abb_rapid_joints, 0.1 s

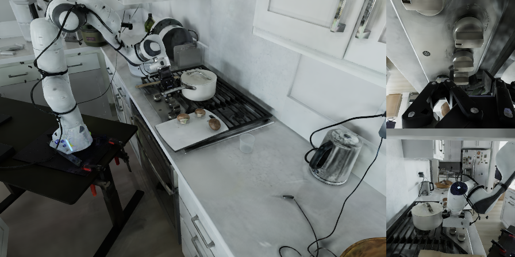R joints 45 8 5 -128 -45 125 124, 430 334 62, 43 -36 -83, 70 71 6, 54. Camera 905 -755 744, -25 76 -61, 95 31 0
MoveAbsJ [44.7,7.6,5.4,-127.5,-45.0,125.1,123.7], vmax, fine, tool0;
g_MoveTo 53.8;

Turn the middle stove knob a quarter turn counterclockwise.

MoveAbsJ [44.3,6.5,5.9,-128.6,-43.9,125.6,123.2], vmax, fine, tool0;
g_MoveTo 53.0;
